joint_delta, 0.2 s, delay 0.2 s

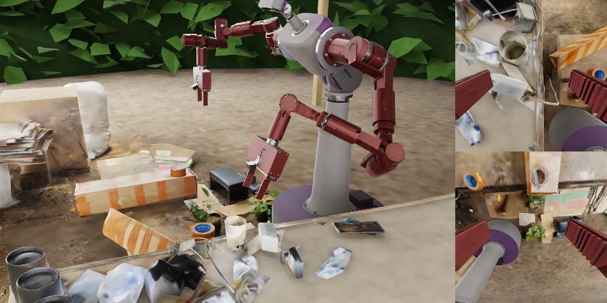R joints 21 25 29 -117 84 100 49, 378 -411 535, -1 0 -100, 0 -100 0, 92. L joints 19 54 -65 -110 -33 95 -33, 478 483 454, 38 1 -92, 2 -100 0, 92. Camera 997 1680 1058, -32 -88 -34, -94 34 0

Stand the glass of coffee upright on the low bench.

R502501501503501502497500 L564489465547556342538500
